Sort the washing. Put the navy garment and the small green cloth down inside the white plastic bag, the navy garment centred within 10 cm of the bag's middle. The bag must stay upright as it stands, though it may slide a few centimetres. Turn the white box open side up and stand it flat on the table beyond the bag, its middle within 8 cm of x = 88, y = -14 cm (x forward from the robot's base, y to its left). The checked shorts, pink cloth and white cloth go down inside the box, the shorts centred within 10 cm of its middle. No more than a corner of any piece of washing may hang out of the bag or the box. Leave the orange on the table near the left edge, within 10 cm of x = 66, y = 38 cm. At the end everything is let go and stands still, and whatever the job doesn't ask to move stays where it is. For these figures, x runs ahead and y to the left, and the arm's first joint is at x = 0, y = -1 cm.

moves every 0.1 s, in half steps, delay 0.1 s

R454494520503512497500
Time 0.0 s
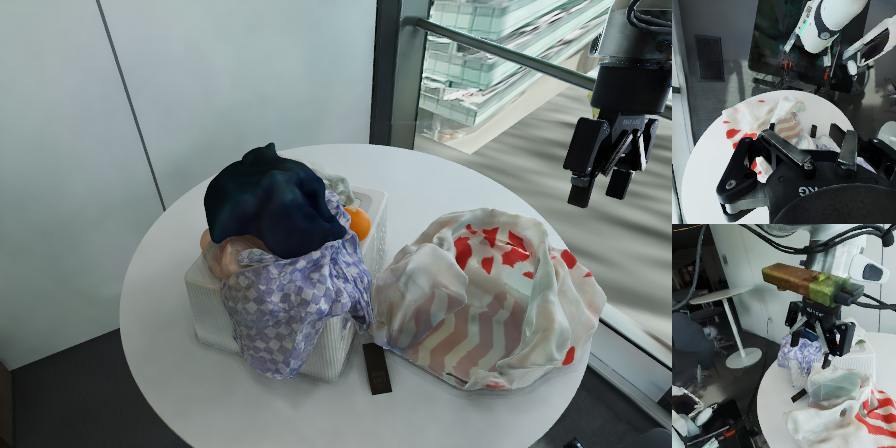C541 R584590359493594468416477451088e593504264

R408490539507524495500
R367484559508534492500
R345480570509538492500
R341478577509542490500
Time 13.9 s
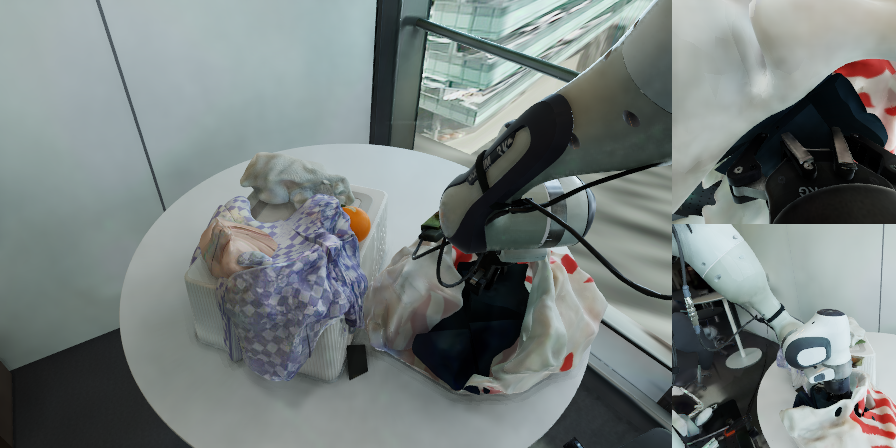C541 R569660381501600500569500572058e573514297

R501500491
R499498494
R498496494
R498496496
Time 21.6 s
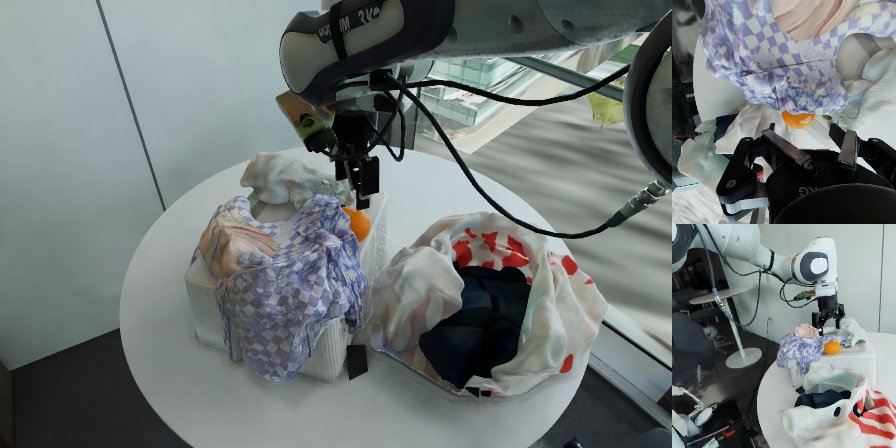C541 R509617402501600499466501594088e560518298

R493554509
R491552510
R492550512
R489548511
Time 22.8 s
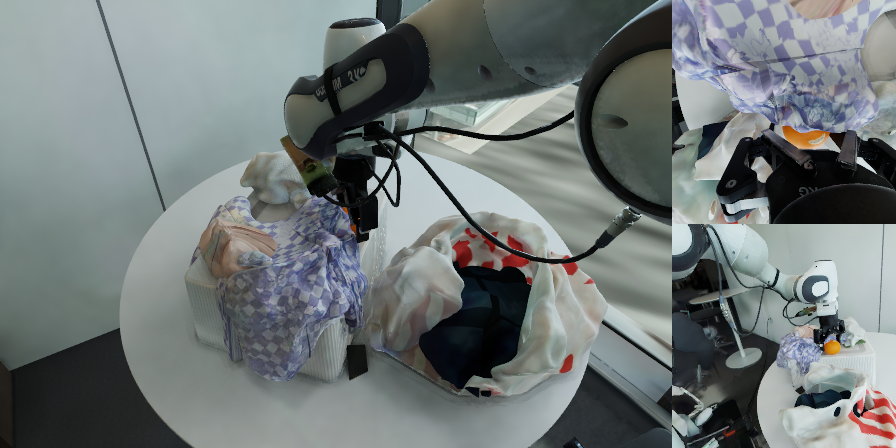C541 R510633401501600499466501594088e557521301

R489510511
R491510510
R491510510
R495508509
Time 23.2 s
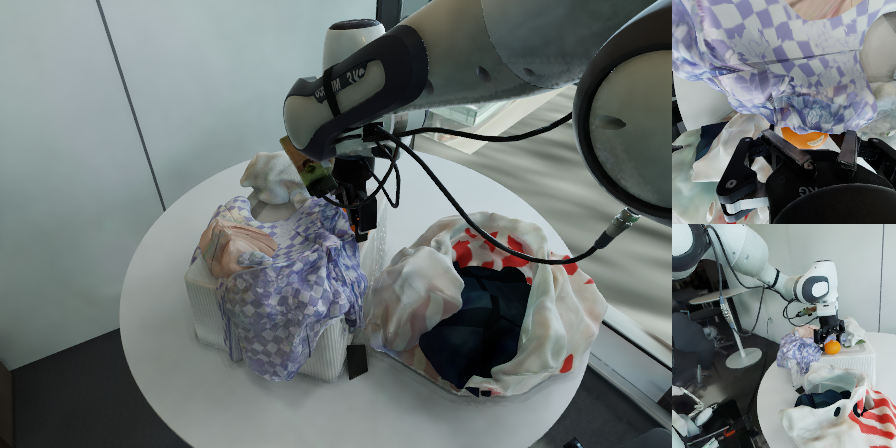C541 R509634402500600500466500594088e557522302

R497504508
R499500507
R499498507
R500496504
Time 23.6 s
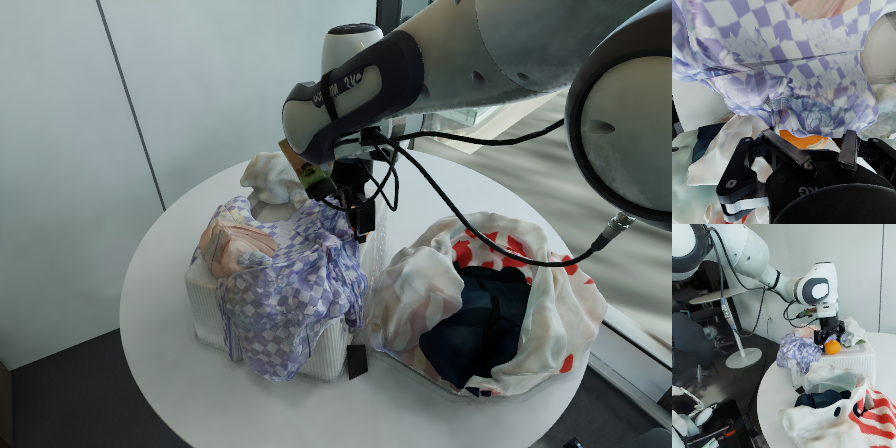C541 R509635402500600500465500594088e557522302

hold
hold
hold
hold
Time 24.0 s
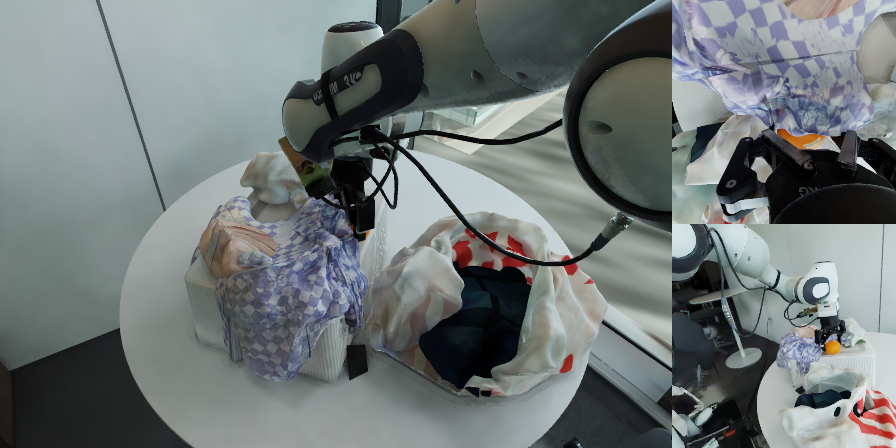C541 R509634403500600500465500594088e556522302

R501500497500498500460
R501498497500498500460
R501498497500500500460
R501498497500500500460
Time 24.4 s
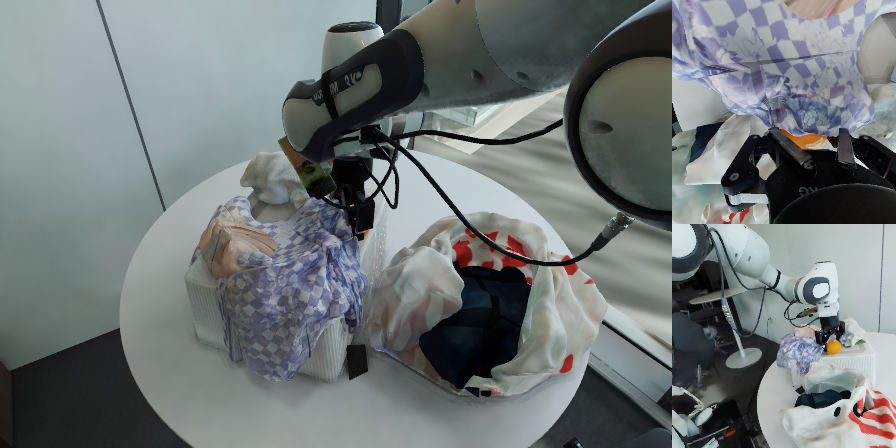C541 R508634403500600500465500594074e557522302

R501498497500500500460
R501498497500500500460
R501498497500500500460
hold
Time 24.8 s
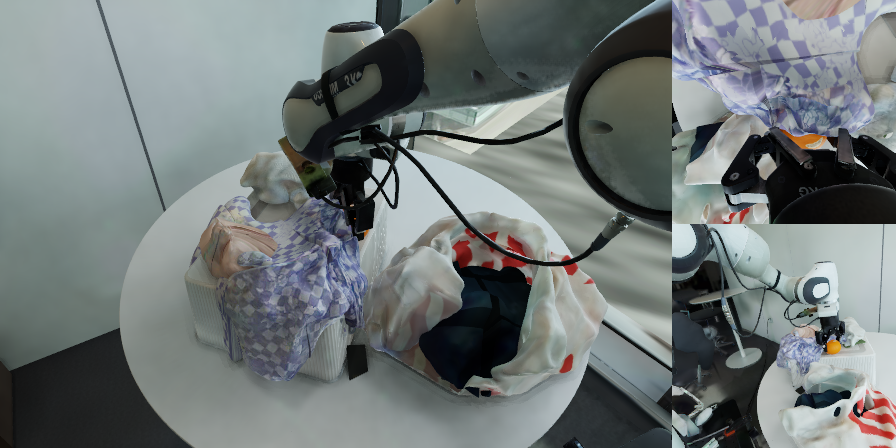C541 R508634403500600500465500594074e557522302

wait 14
R501476497
R502450499
R503408497
R502372495
R507354471
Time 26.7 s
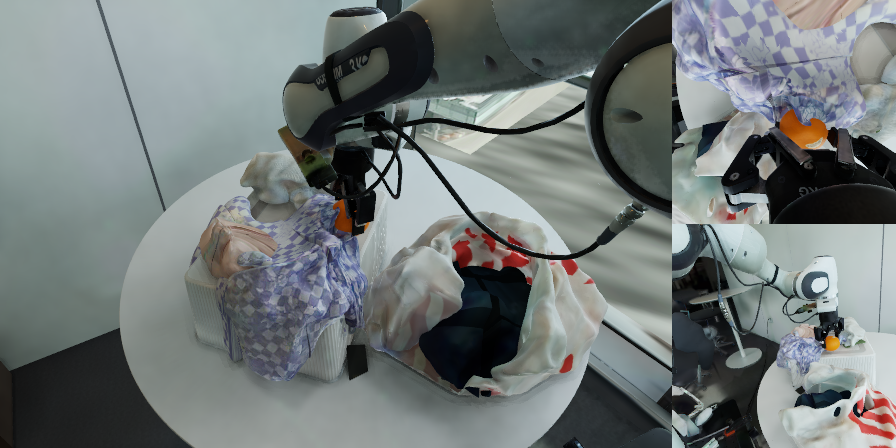C541 R508627402499600500465500594074e559520300

R515350448
R523384405
R527422371502500495490
R533464342
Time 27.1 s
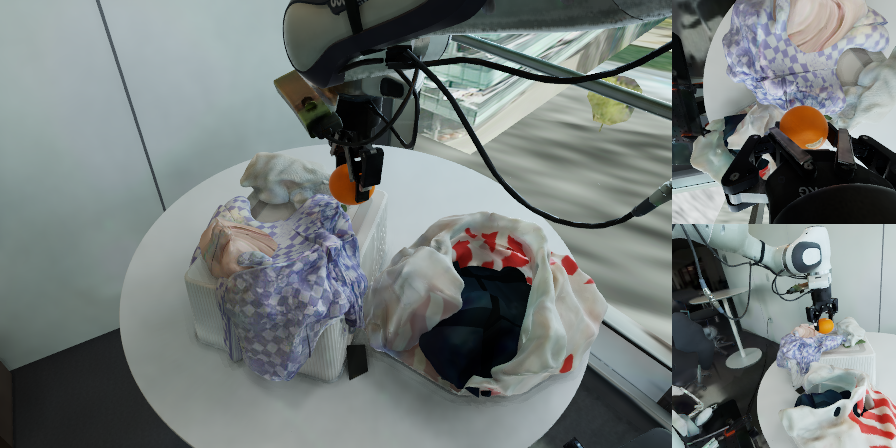C541 R509606394498600500463499593074e566513291

R538490325
R540502320501500497490
R539504322
R537506327507500501490
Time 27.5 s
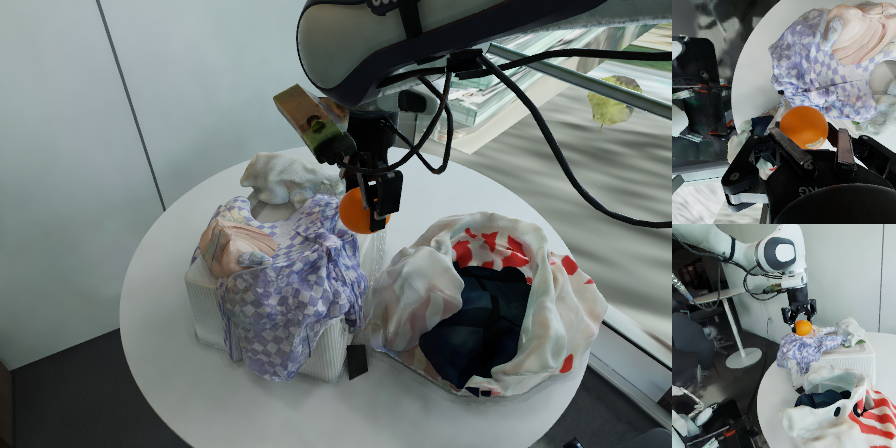C541 R513603370501600497462503592074e578506275

R537506332507500501490
R535530342510500502490
R530554352510500502490
R525598389508502503490
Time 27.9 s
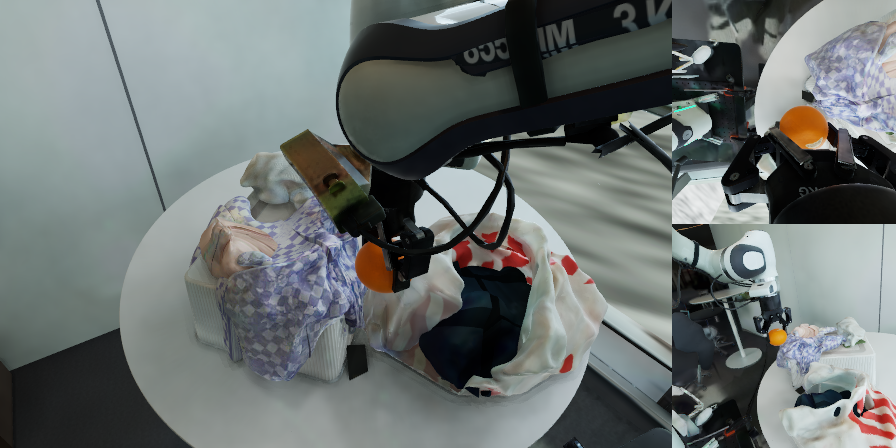C541 R518605344502600496460504592074e592503260

R517630423508502503490
R510654463508504503490
R502666488505504502490
R495670504
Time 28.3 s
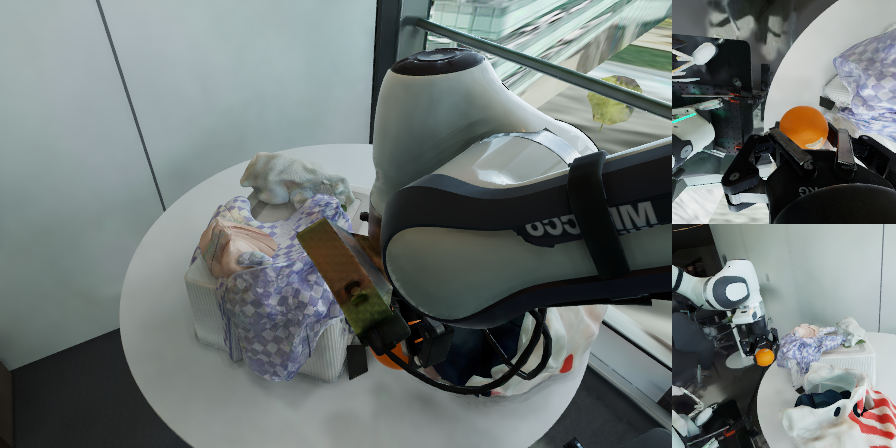C541 R521623330500600498459501591074e596504255

R491674515
R489678520
R488680523
R488666523
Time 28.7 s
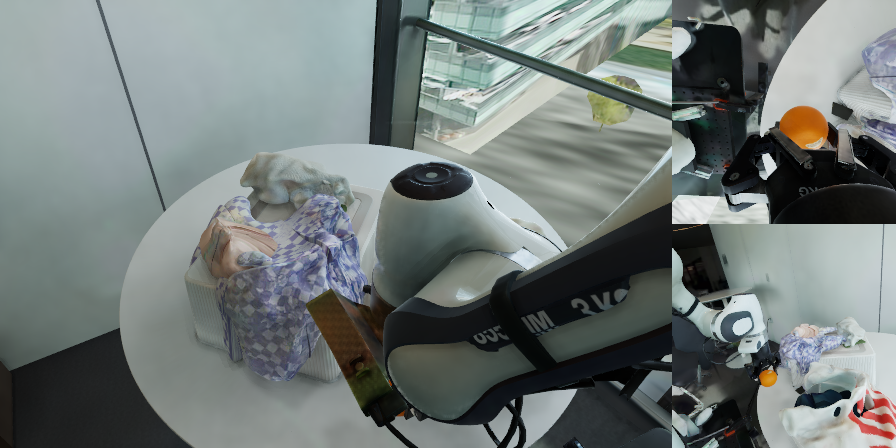C541 R522647329500600500459500591074e584504266

R485650522
R485622522
R482596523
R481562526
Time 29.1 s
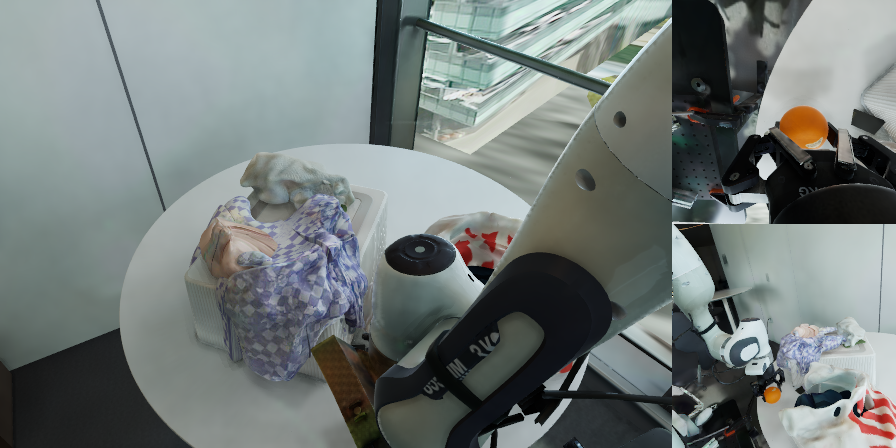C541 R523667328501600499461501592074e568508280

R481536526
R481518526
R482510525
R483506522
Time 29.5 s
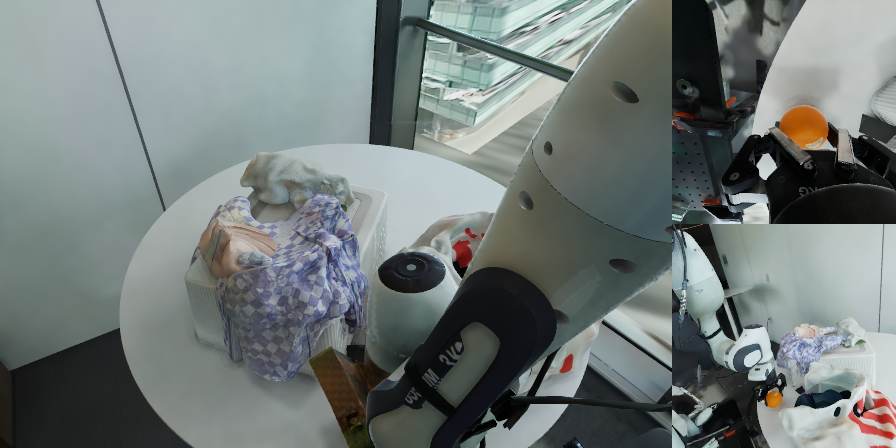C541 R522673329501600499461501592074e562512285

R488508518
R494508511
R498506505
R501504502
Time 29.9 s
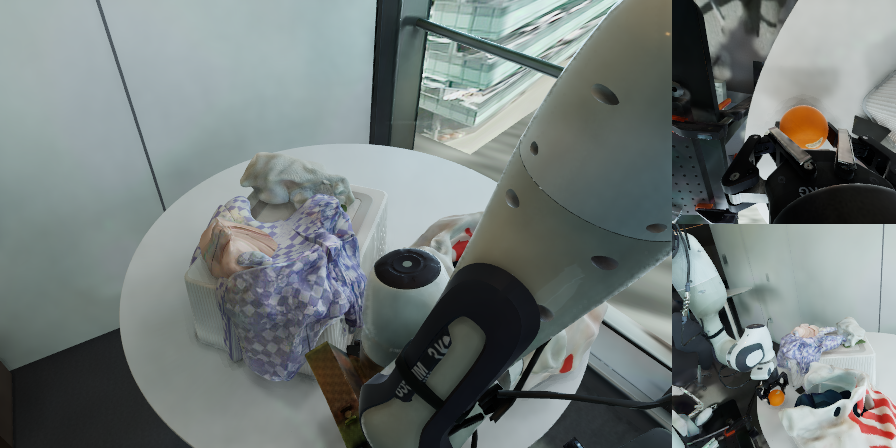C541 R521673331500600500461500592074e561512286

hold
hold
hold
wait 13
R501496497500500500515
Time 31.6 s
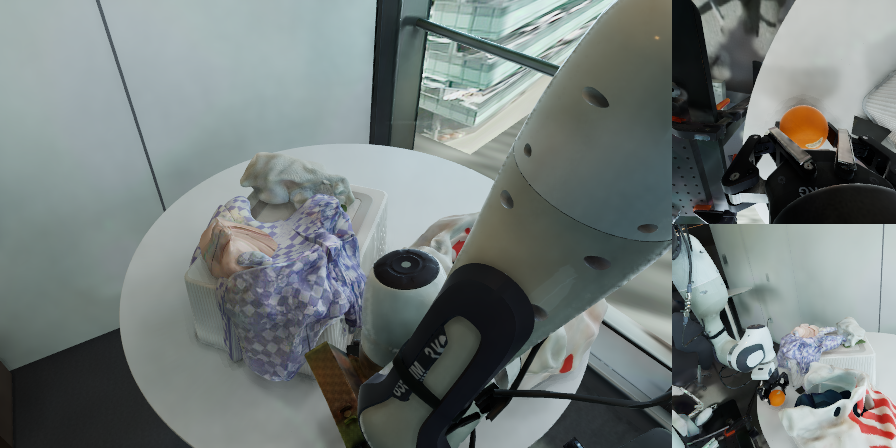C541 R520674332500600500461500592074e560513287

R501496497500500500515
R501496497500500500515
R501498497500500500509
hold
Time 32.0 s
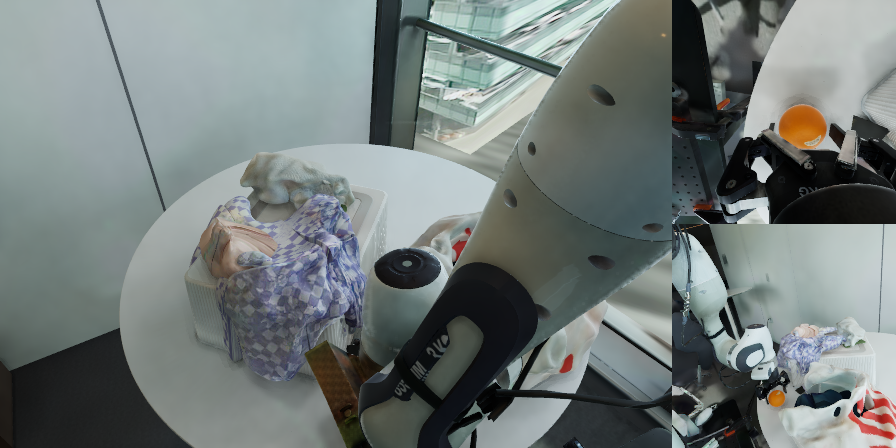C541 R520673332500600500461500592088e561512286

hold
hold
R500448500
R500394500
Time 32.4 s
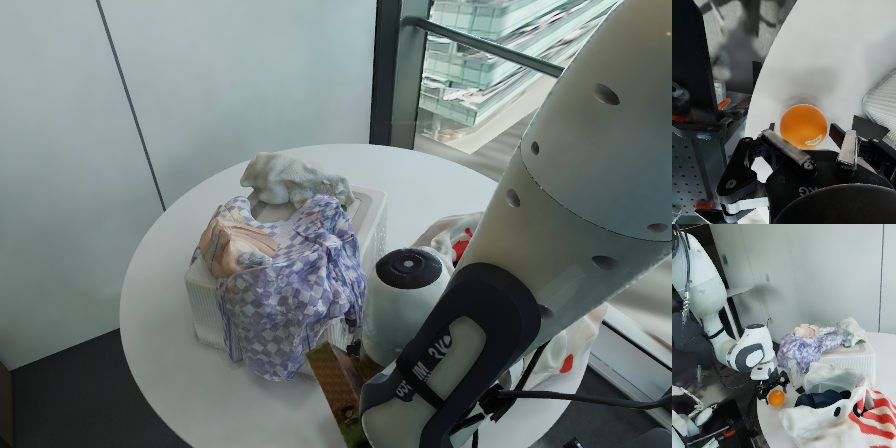C541 R521673332500600500461500592088e562512285

R501344497
R504310498
R507298495
R509300492
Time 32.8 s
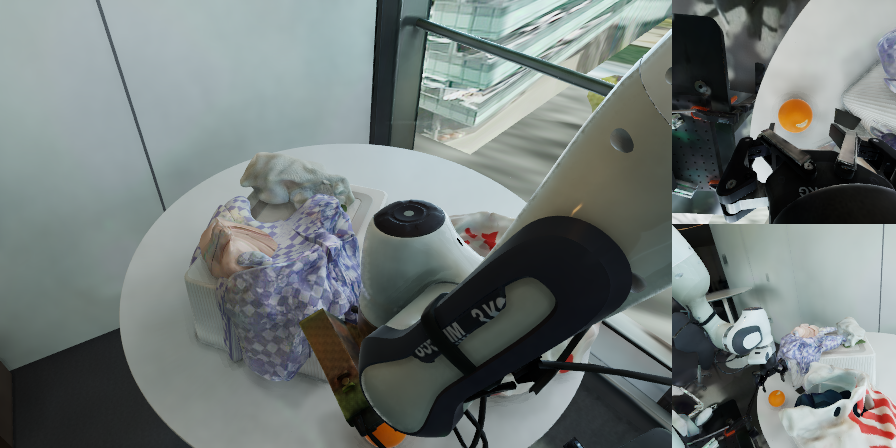C541 R519654332499600499460501592088e575506274

R505308502
R496314515
R484346529503490497500
R476378541502476495500
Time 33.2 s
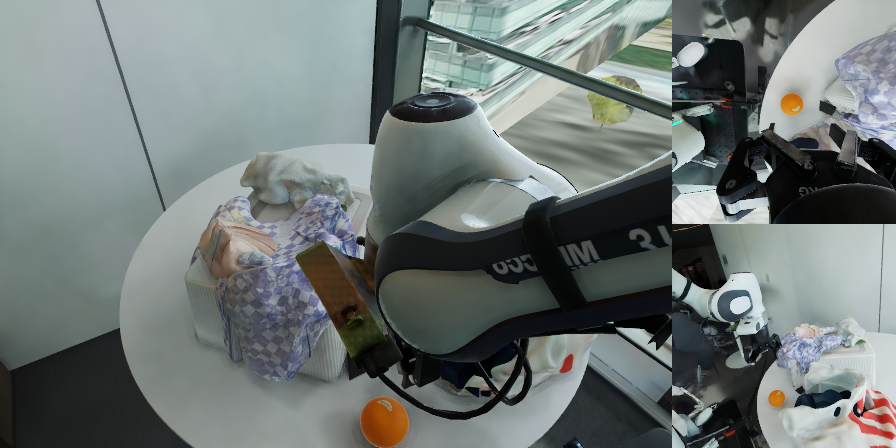C541 R519626332498600500459499591088e593504258

R471418545501458493500
R468446546501446493500
R464462552499438494500
R462470558499436492500
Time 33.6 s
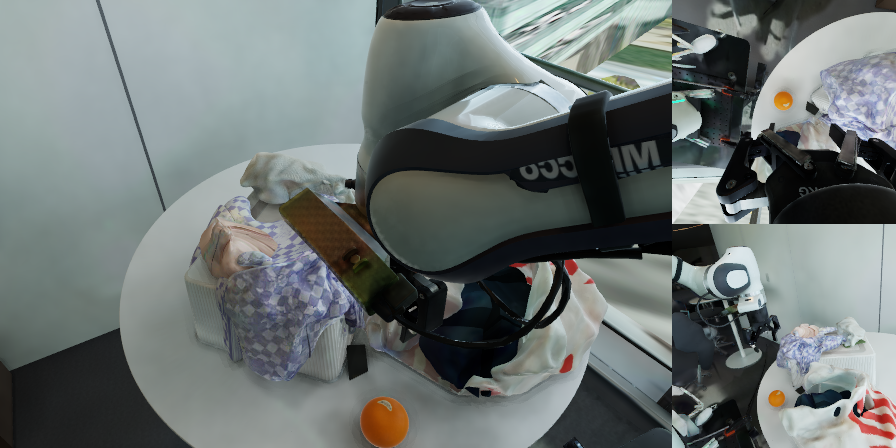C541 R515611336497600501442497581088e597504255

R458474566499434492500
R454476570499434492500
R451478573501434491500
R447480575501436491500
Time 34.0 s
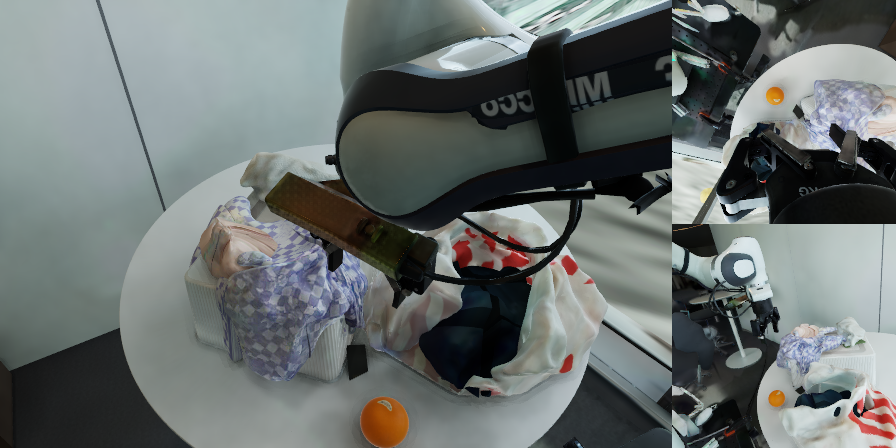C541 R510605342496600501418496557088e593504259

R446482577499436492500
R446482577499436492500
R446482577499434492500
R443482575499434492500
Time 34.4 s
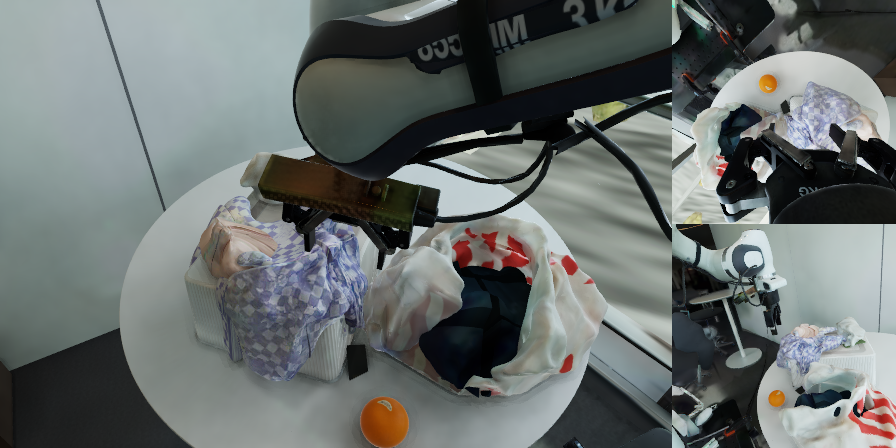C541 R504601350497600501404497527088e587503265

R440482573497436493500
R440484573497436493500
R438484574497436493500
R439484576498436494500
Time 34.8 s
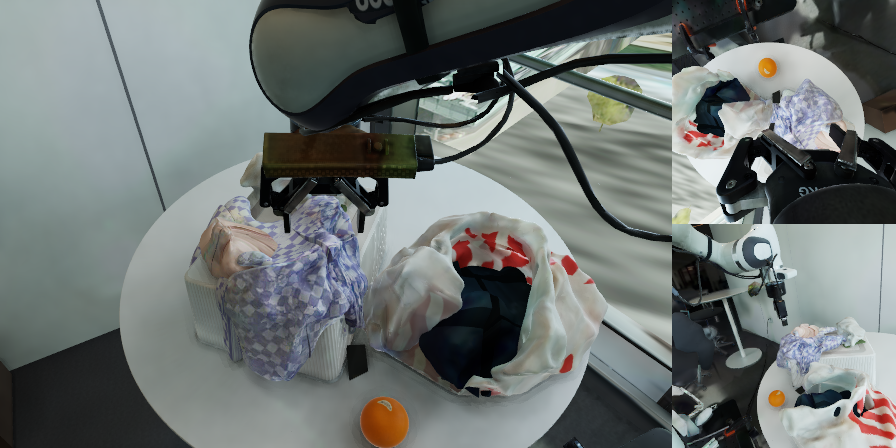C541 R497597358498600501400498493088e580504271

R439484576498436494500
R439484576498436494500
R442486577499436494500
R442486579499436494500
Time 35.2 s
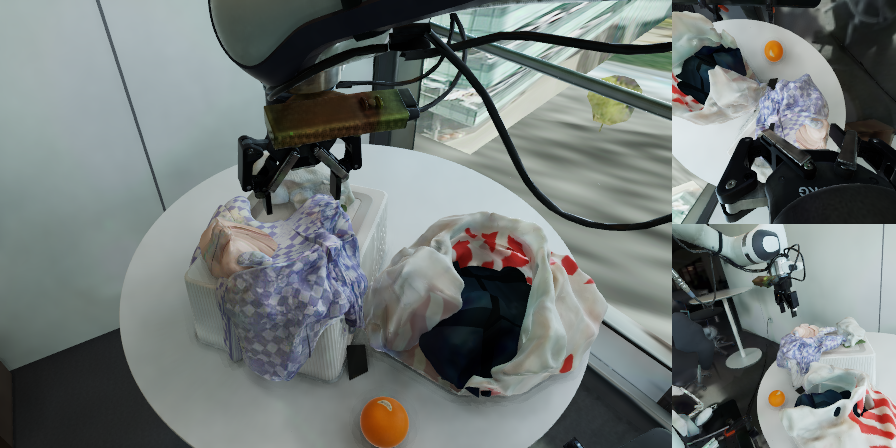C541 R490593366497600501408498460088e572507277

R442488579499436494500
R441488582499436494500
R454496565499456494500
R467504549499474494500
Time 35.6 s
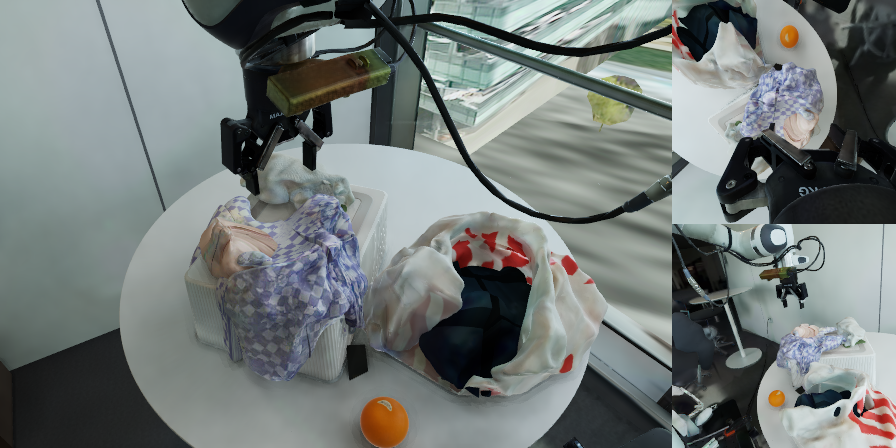C541 R483588374498600501426499433088e565510282

R477512534498490494500
R484512524498496494500
R489512520
R491512519
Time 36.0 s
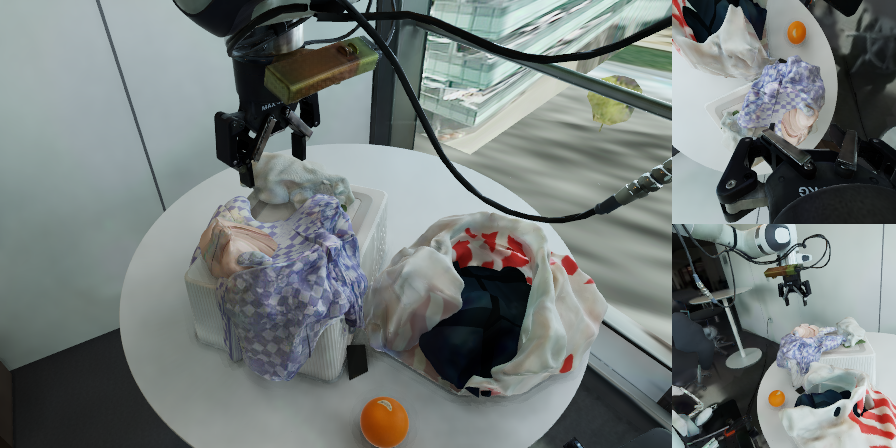C541 R481588376499600500431499427088e561512286

R490510517
R493508514
R495502509
hold
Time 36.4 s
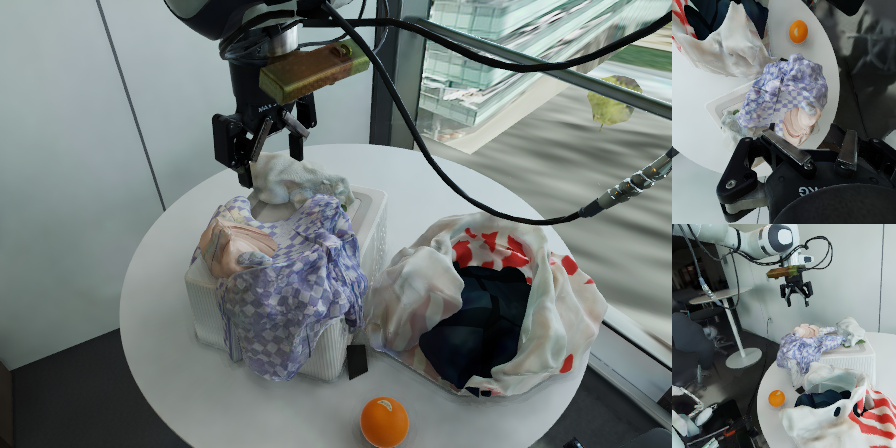C541 R480590379500600500431500427088e559514288

R499496498
R503496497
R502498495
R502500495
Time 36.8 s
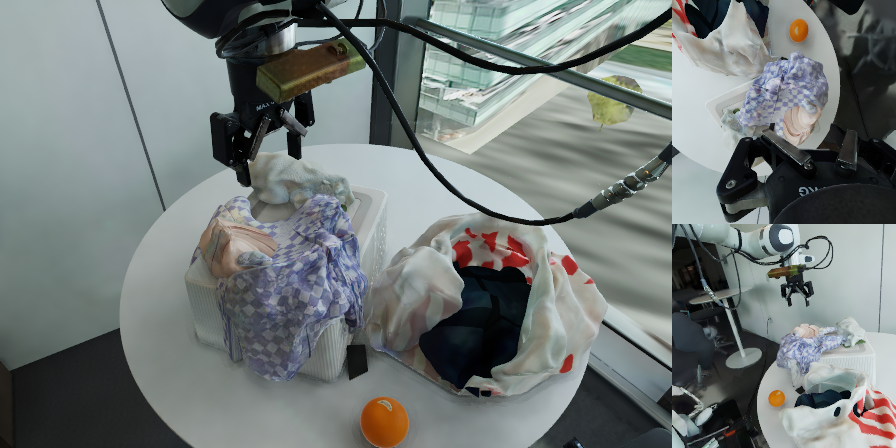C541 R480590379501600500431500427088e558514288

R502500495
R503500497
R505500496
R505500496
R505500496
R505500496
R503500497
R503500497
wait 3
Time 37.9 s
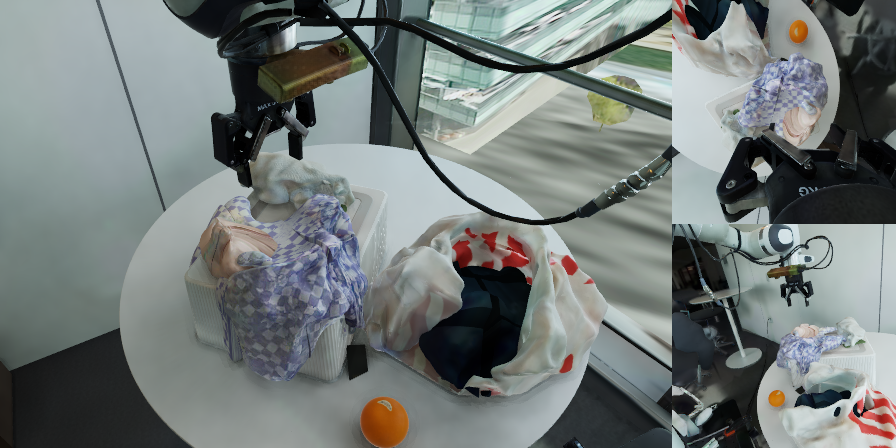C541 R480589379501600499431500427088e559514288

hold
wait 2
R500548500
R503598501501504502500
R504642500503506501500
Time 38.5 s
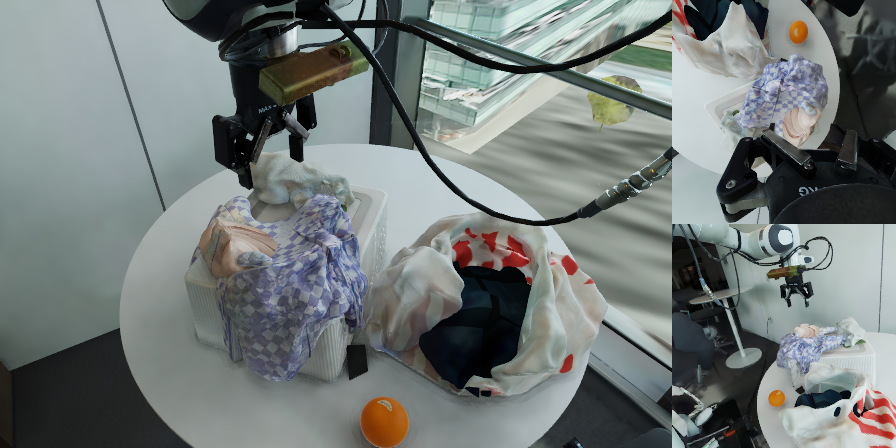C541 R480592378501600499431500427088e559514288

R504664500501508502500
R503668501500506500500
R499662503
R496638506
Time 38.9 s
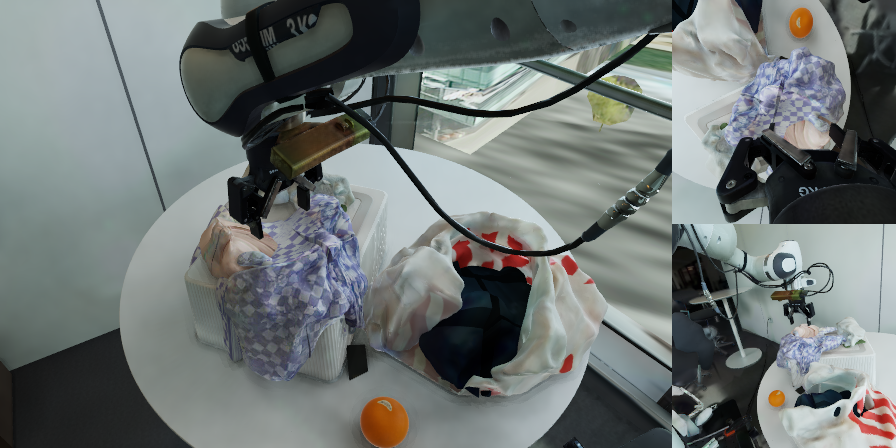C541 R482614377501600499430500429088e557515289

R493616509
R491590510
R492570512
R492544512
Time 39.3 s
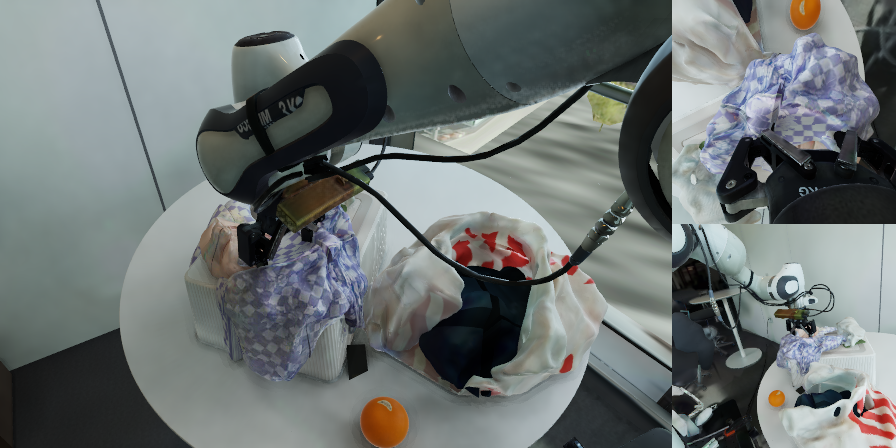C541 R482631377501600499429500430088e553518292

R493530509
R493526509
R492524508
R492524508
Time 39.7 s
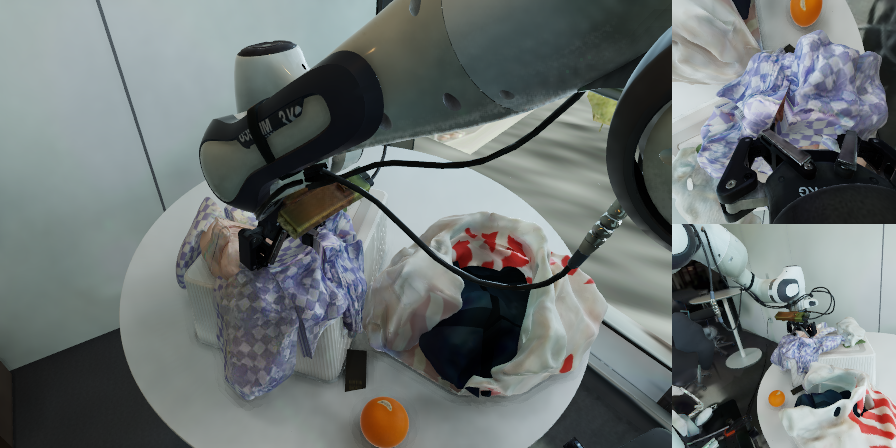C541 R482633377501600499429500430088e553519293

R492522508
R492522508
R492520508
R494518507501500502460
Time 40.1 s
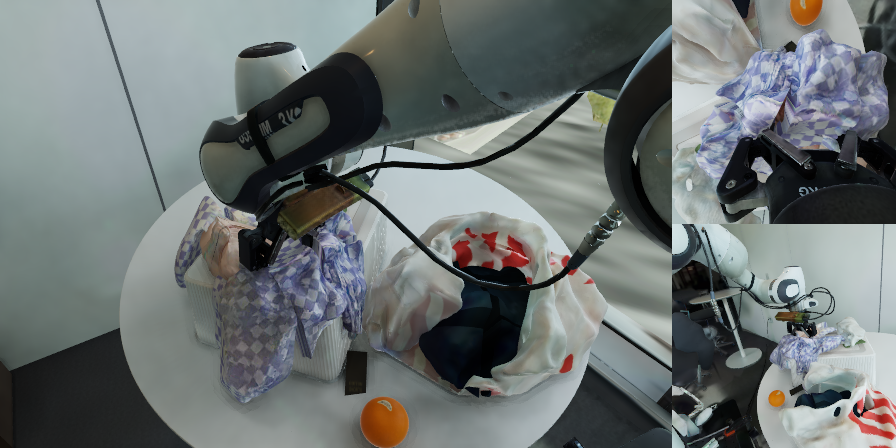C541 R482634377500600499429500430088e552519293

R494518507501500502460
R494518507500500500460
R501520506501498497460
R501520506501498497460
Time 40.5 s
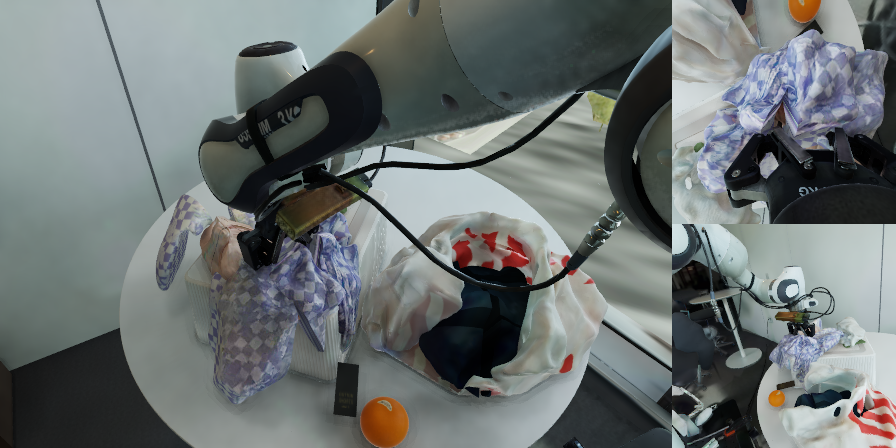C541 R481633378499600500428499430063e552519293

R505522507501498497460
R505522507501500497460
R505522507501500497460
R505522507501500497460
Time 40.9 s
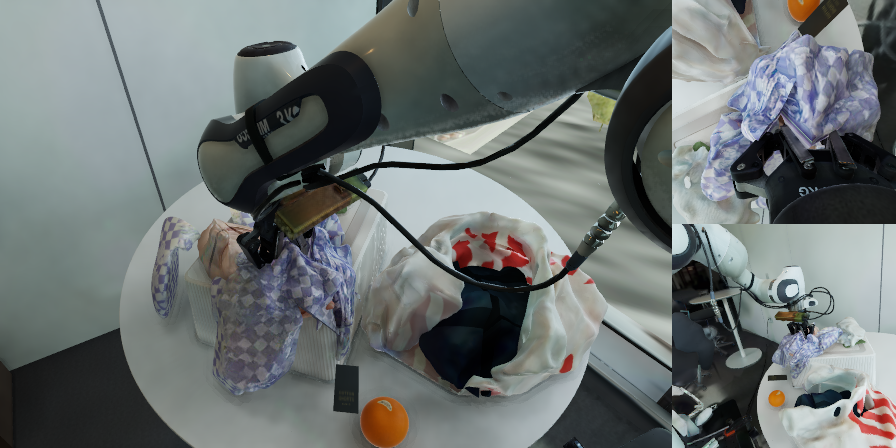C541 R481633377499600500429499430047e552519293

R505522507501500497460
R507522506499500498460
R507522506499500498460
R507522506499500498460
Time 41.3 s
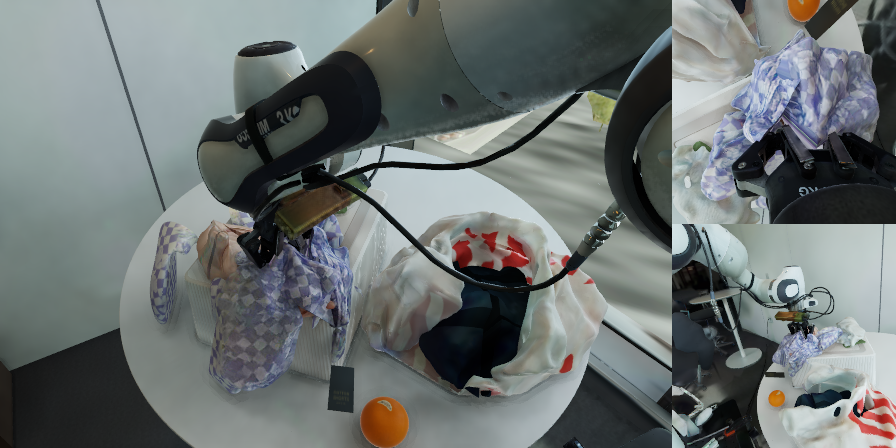C541 R481633378499600500428499430044e552519293

R507502506
R507482506
R507446506
R506412504
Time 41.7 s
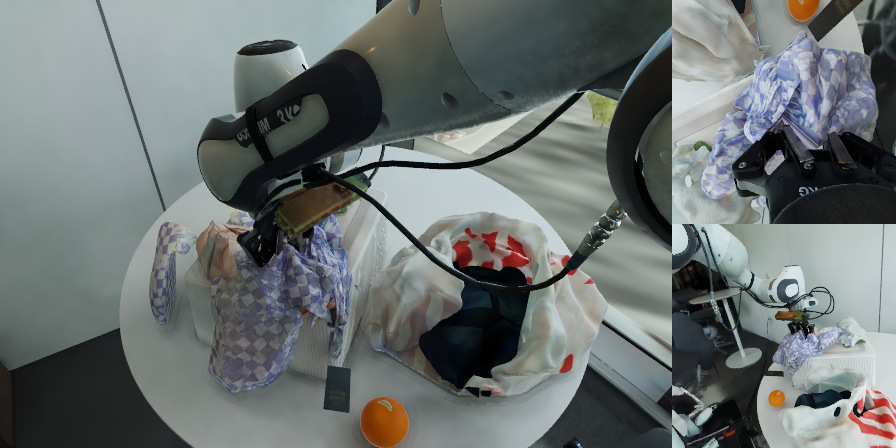C541 R480632378498600500428499430040e553519293

R508380503498498496462
R510358502499498494470
R511386504499498494474
R511424506501500493475
